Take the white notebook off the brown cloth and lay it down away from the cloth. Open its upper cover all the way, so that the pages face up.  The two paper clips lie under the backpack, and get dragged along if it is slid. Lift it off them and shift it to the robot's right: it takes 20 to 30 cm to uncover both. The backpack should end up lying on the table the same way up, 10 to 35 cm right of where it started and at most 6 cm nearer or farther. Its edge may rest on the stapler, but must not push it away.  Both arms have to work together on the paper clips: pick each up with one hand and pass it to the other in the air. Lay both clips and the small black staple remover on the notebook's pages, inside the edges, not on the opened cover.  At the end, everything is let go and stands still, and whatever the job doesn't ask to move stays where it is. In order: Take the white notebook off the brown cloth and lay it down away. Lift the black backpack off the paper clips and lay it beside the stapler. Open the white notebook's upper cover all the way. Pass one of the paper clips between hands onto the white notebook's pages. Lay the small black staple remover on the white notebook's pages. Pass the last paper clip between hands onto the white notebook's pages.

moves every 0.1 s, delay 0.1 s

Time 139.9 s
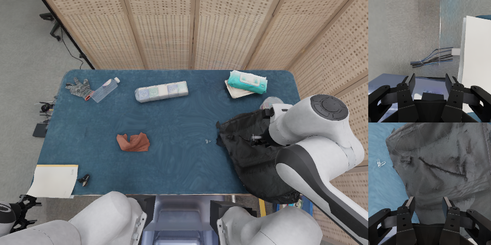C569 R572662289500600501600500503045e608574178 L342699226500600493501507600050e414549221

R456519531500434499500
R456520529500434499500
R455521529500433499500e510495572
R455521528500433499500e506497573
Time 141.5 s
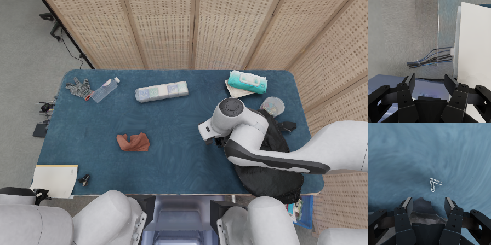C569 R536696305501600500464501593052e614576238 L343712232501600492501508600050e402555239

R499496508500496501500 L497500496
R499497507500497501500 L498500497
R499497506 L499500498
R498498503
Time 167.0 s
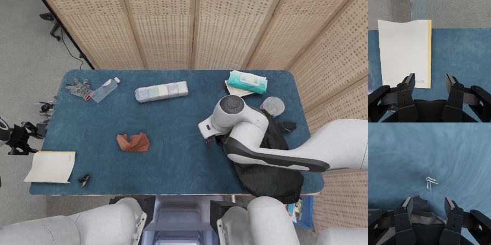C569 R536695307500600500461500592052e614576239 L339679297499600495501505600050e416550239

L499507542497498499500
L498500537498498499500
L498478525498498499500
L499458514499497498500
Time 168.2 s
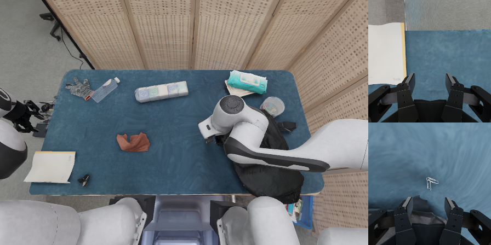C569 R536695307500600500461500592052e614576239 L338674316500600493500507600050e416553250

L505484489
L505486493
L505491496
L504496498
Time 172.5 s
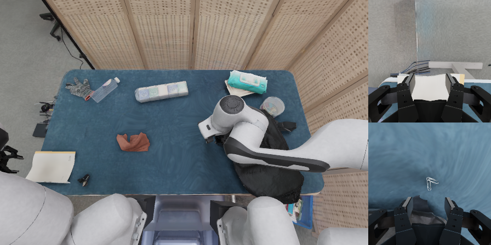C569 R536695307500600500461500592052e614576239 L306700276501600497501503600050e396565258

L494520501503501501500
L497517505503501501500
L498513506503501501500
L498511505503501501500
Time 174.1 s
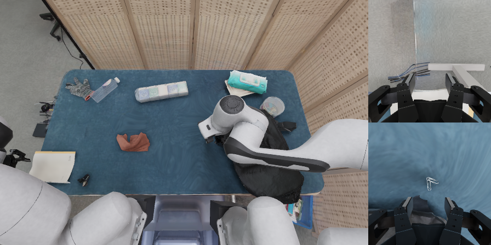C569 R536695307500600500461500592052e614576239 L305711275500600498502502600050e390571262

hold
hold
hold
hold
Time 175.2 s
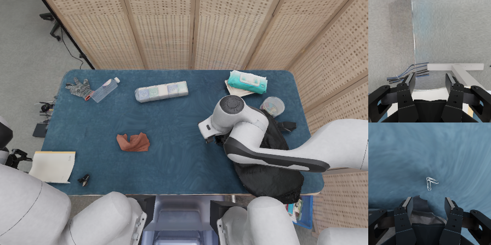C569 R536695307500600500461500592052e614576239 L306712276500600499503501600050e390571262

L529493500
L525493499
L520493499
L516493498
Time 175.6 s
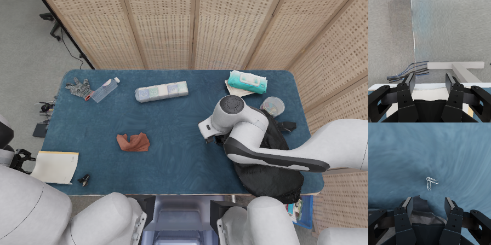C569 R536695307500600500461500592052e614576239 L310712276500600499504501600050e392569261

L513494498
L510485499
L507477499
L516469505
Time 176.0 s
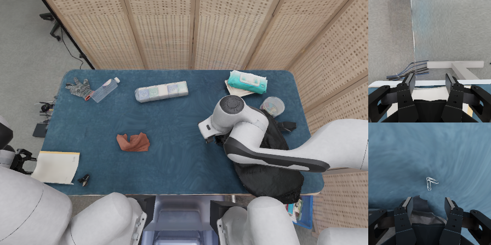C569 R536695307500600500461500592052e614576239 L311711276500600500503500600050e394568261

L527465511501499499500
L538473520
L545482526501499497500
L547491529501499497500
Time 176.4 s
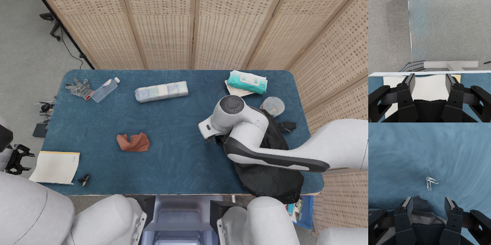C569 R536695307500600500461500592052e614576239 L317703283498600503503497600050e400563258

L537496520
L534498521
L533499523500499500500
L535498528
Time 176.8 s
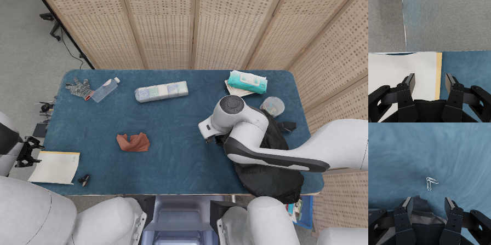C569 R536695307500600500461500592052e614576239 L326703290501600504503496600050e404561258

L530498523501499500500
L532498525
L530498523502499500500
L529498523
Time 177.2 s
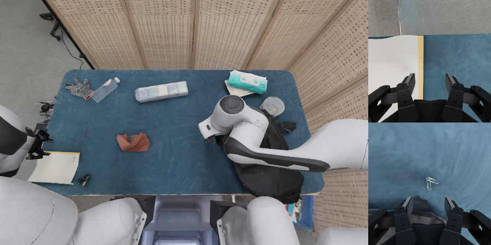C569 R536695307500600500461500592052e614576239 L334703298500600505503495600050e407560259

L528498521
L522497514
L516503508
L511507502
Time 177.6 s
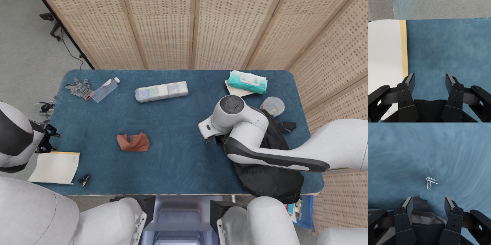C569 R536695307500600500461500592052e614576239 L341704305500600506504494600050e410560260

L508510499
L506512498
L504512497
L501513497
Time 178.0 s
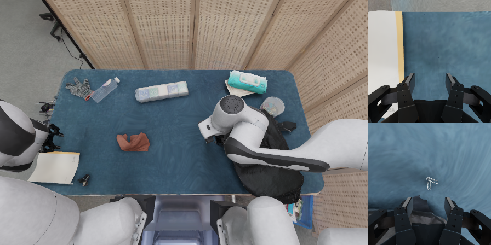C569 R536695307500600500461500592052e614576239 L343705306500600507502493600050e410560261

L499514496
L499515495
L499515496
L499512497
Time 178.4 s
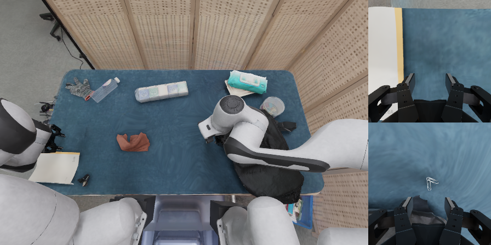C569 R536695307500600500461500592052e614576239 L343707305500600507501493600050e410561262

L498510497
L498507498
L498506499
L498505499
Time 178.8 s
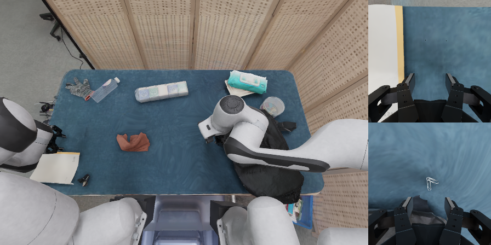C569 R536695307500600500461500592052e614576239 L343709305500600507502493600050e409562263

L498505499
L498505499
L498504500
L498503501
L498501502
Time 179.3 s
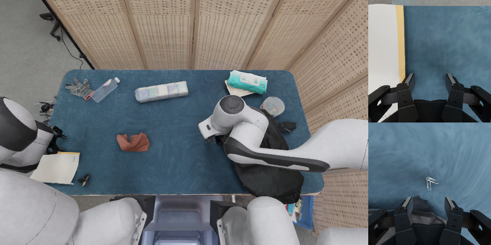C569 R536695307500600500461500592052e614576239 L343710304500600506502494600050e409562263

L498500502
L499499501
hold
hold
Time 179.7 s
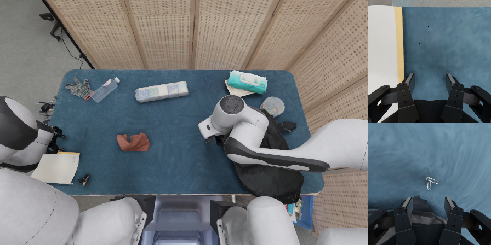C569 R536695307500600500461500592052e614576239 L343710304500600506502494600050e408562264

hold
L498499496
L496499492
L496499487
L496499484
L499499480
L502499477
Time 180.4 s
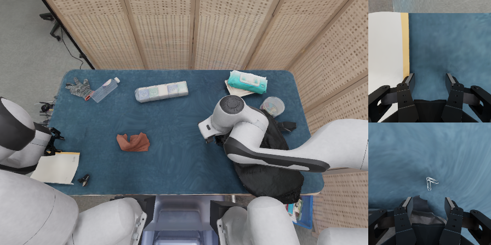C569 R536695307500600500461500592052e614576239 L340710301500600506502494600050e407562263

L505499475
L507498473
L508497472
L509496470
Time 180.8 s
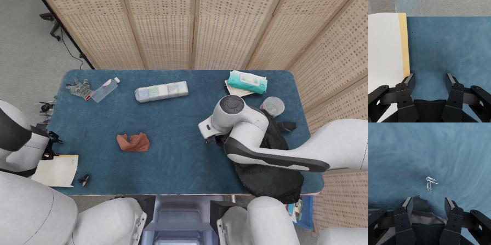C569 R536695307500600500461500592052e614576239 L339711297500600506502494600050e406562262

L510496468
L510495467
L511495467
L511495467
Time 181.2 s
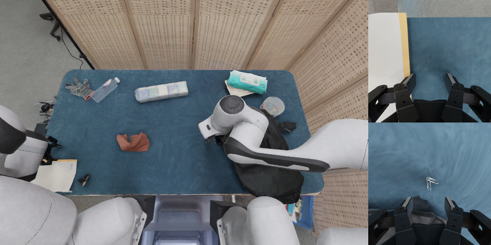C569 R536695307500600500461500592052e614576239 L339711291500600506502494600050e405561260

L511495468
L511495468
L511496475
L511496481
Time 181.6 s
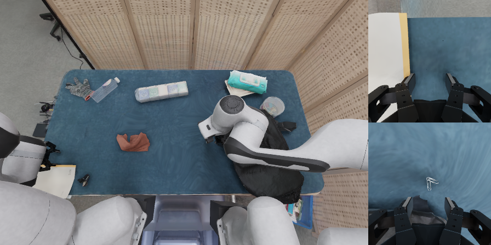C569 R536695307500600500461500592052e614576239 L339711285500600506502494600050e405560257

L511496486
L511496489
L511488493
L510479497
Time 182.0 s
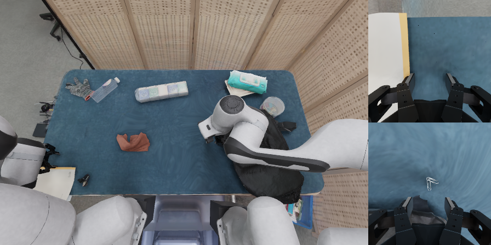C569 R536695307500600500461500592052e614576239 L339711283500600506502494600050e405559256

L508466494
L506454492
L507459479501499495500
L509469468500498492500
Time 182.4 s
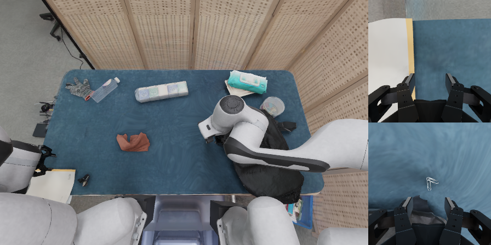C569 R536695307500600500461500592052e614576239 L339704279499600504503496600050e409556250

L510480462499498490500
L508489457497499490500
L506493455496499490500
L503495453495500490500
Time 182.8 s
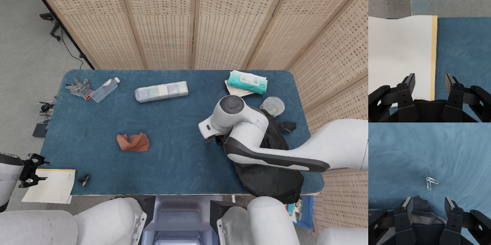C569 R536695307500600500461500592052e614576239 L341699267507600504501496600050e411552240

L502495466497501492500
L500494466497501492500
L499493464496501491500
L497493457495501490500
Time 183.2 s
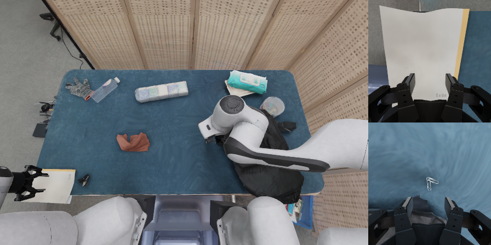C569 R536695307500600500461500592052e614576239 L342699255516599501500499600050e409551237

L495493466496501493500
L493494462495502493500
L494495459494502492500
L494496455493502490500
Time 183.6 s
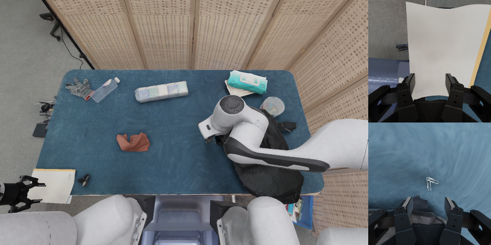C569 R536695307500600500461500592052e614576239 L342698244524597500500500600050e408551235

L492497460493502492500
L491499462493502493500
L492500466493502493500
L493500469493502493500
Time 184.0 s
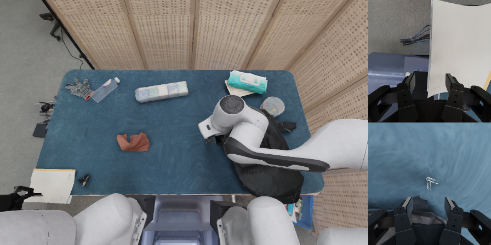C569 R536695307500600500461500592052e614576239 L342698235529596499499501600050e406552234

L493499471493502494500
L493499474493502495500
L493498479493502495500
L494498482494502496500
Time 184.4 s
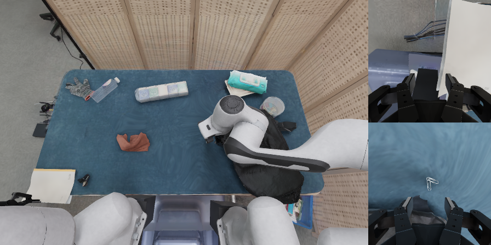C569 R536695307500600500461500592052e614576239 L342698229533594498499503600050e404553236

L494498482494502496500
L494498481494502496500
L494498480494502495500
L494497481494502496500
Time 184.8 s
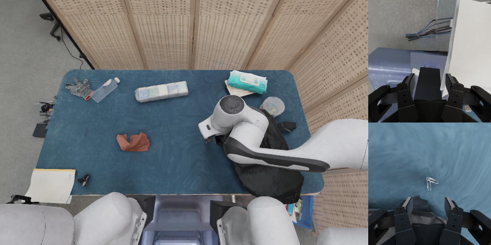C569 R536695307500600500461500592052e614576239 L342698227534594497499504600050e403554236

L493497484494502496500
L494497487494502497500
L494497489495502497500
L494498489495502497500
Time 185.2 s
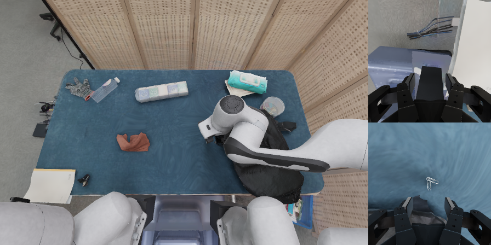C569 R536695307500600500461500592052e614576239 L341698225536593496500504600050e402554237

L495498490495502497500
L495498490495502497500
L495498491495502498500
L496499494496501499500
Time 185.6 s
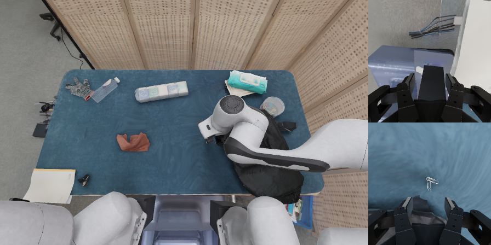C569 R536695307500600500461500592052e614576239 L341698223537593494501506600050e401554238

L498500497
hold
hold
L501499502
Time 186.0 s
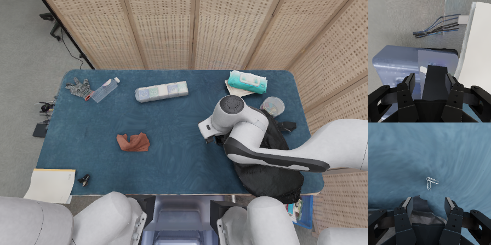C569 R536695307500600500461500592052e614576239 L340698222538592490503509600050e400555239

L501499503
L501499503
L501499503
L501499503
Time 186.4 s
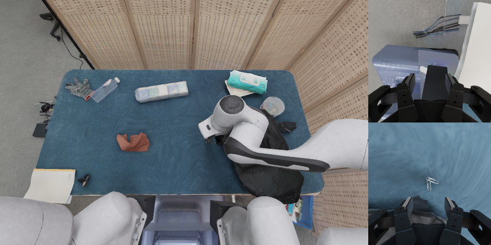C569 R536695307500600500461500592052e614576239 L340698222538592490502510599050e400555239

L501499502
L501499502
L501499501
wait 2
L501511501
L501522501
L501532501
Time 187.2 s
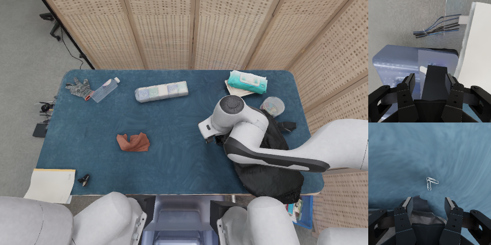C569 R536695307500600500461500592052e614576239 L340698222538592490502510599050e400556240

L500539501
L499539498
L498536498
L497532499
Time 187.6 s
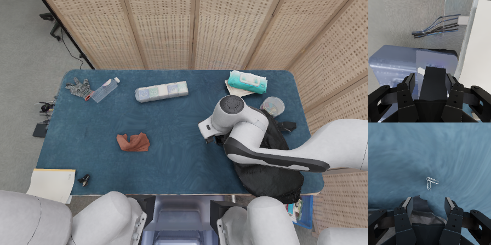C569 R536695307500600500461500592052e614576239 L341704223538592490501510599050e397558243

L495527500
L494522502
L493519504
L492516504
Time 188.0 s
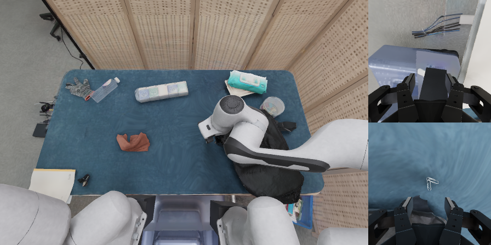C569 R536695307500600500461500592052e614576239 L342709224538592489501511599050e394561247

L492514506
L492513507
L493512506
L493512505
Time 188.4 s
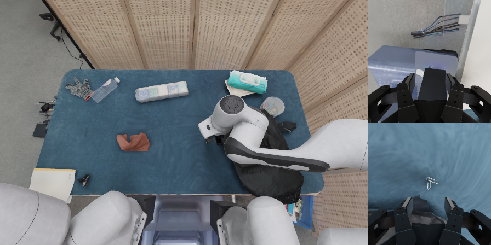C569 R536695307500600500461500592052e614576239 L342710226538592490502511599050e393562248

L494512503
L494512503
L494512502
L494512502
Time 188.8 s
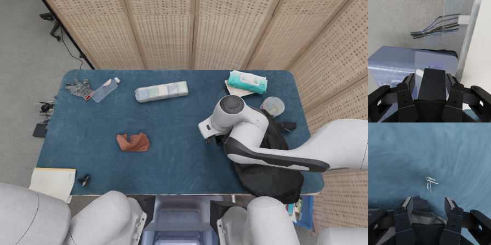C569 R536695307500600500461500592052e614576239 L342710227538592490502510599050e393562248

L494511501
L495509499
L497506498
L498502499
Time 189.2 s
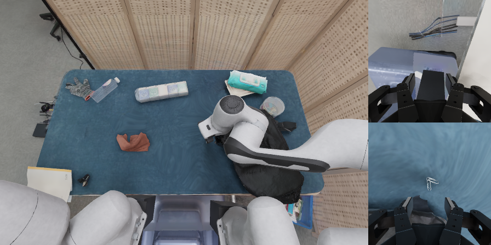C569 R536695307500600500461500592052e614576239 L341713227538592491502510600050e391563249

hold
L500497501
L500497501
L501497501
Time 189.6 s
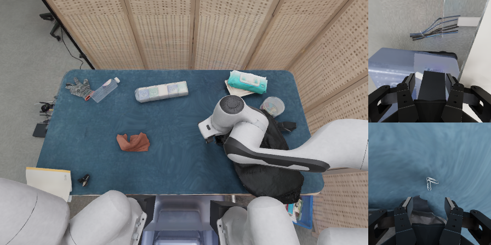C569 R536695307500600500461500592052e614576239 L340714227538592490502510599050e390565250

L501497501
L501497501
L501497501
L501497501
L501497501
L501494501
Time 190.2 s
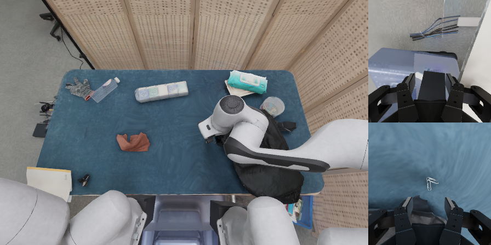C569 R536695307500600500461500592052e614576239 L340714227538592490502510599050e390564250

L501491501
L502489499
L503487498
L505487494500501499495
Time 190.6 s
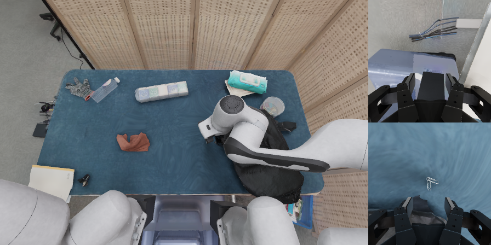C569 R536695307500600500461500592052e614576239 L339712227536593491501509600050e391564249

L508487490500502498495
L509489487501507497489
L510491486502512497493
L510495491506525496490
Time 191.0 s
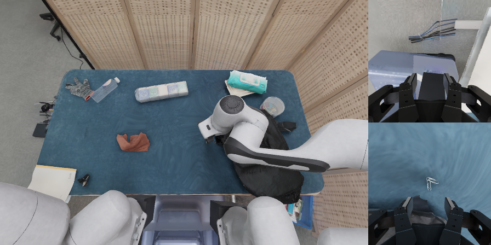C569 R536695307500600500461500592052e614576239 L338710225535593493503507600041e392562247

L509497496510535496500
L508500500513543496493
L506501503514546496500
L505502504515548497493
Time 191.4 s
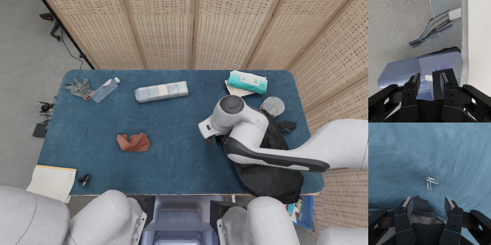C569 R536695307500600500461500592052e614576239 L338710225536593491536495593032e392561246

L505503504515548497500
L505503503515548497493
L505503503515548497500
L505502503515548497493
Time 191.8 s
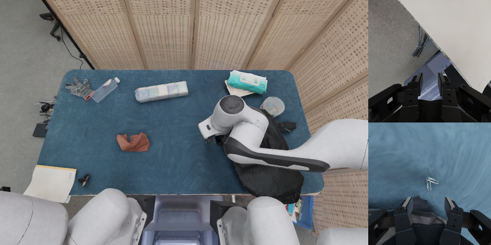C569 R536695307500600500461500592052e614576239 L338711227534594490575480563025e392561243

L505502503515549498500
L505502503514546498493
L506502504513542498500
L507502504508529498500
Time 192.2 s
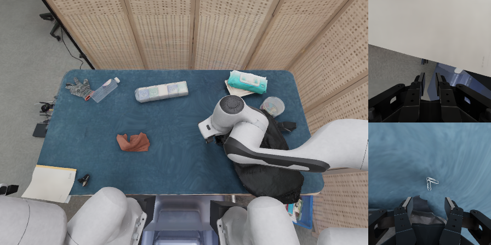C569 R536695307500600500461500592052e614576239 L337712229531595491595470512016e391560241

L507502505503517499500
L507501502500509500500
L506501500499505500500
L506500498499504500500
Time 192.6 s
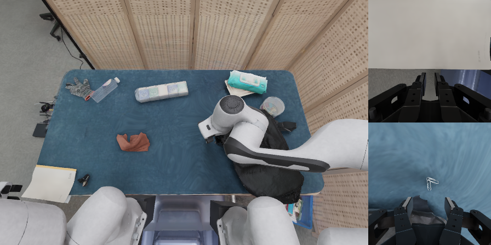C569 R536695307500600500461500592052e614576239 L337713231530595492595470500016e391560240

L506500496498503499500
L507500496
L507500496
L506500497
